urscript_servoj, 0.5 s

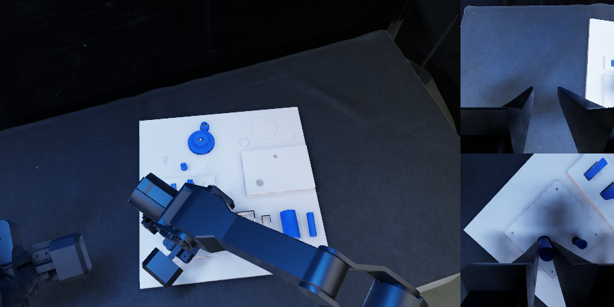R joints 40 120 92 -50 1 5, 345 33 39, 17 11 -98, 57 -82 0, 12. L joints 4 80 63 -39 2 3, 362 267 157, 56 0 -83, 0 -100 0, 32. Camera 150 11 771, 42 -14 -90, -30 -95 0
servoj([0.6985, 2.1019, 1.6121, -0.8772, 0.0231, 0.0918]) # right
rq_move(219) # right
servoj([0.0652, 1.3994, 1.1081, -0.6785, 0.0368, 0.0549]) # left
rq_move(161) # left

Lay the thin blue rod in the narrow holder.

servoj([0.6974, 2.1052, 1.6224, -0.8845, 0.0251, 0.0919]) # right
rq_move(178) # right
